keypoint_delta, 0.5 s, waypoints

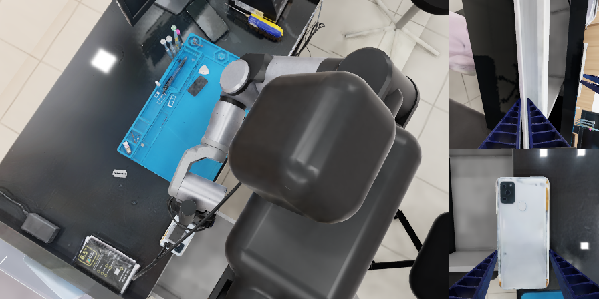R -106 1075 -18, -17 94 -30, -86 0 51, 77. L 94 1156 -169, -82 49 31, -42 -87 27, 11. Camera 1089, 0 99 17, 100 0 0

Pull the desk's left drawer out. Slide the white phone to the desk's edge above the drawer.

R500500500495500503506500496 L502500498495491504509516495
